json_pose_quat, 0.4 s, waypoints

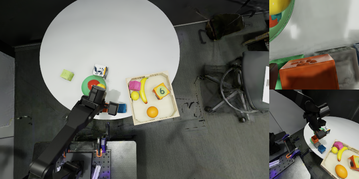R 341 -135 147, 28 -8 -96, -24 -97 1, 70. Camera 262 -305 870, 21 0 -98, 0 -100 0
{"arm": {"position": [0.341, -0.135, 0.147], "rotation": [0.021, 0.982, -0.120, 0.147], "gripper": 0.070}}

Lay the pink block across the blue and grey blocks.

{"arm": {"position": [0.381, -0.181, 0.154], "rotation": [0.054, 0.916, -0.377, 0.129]}}
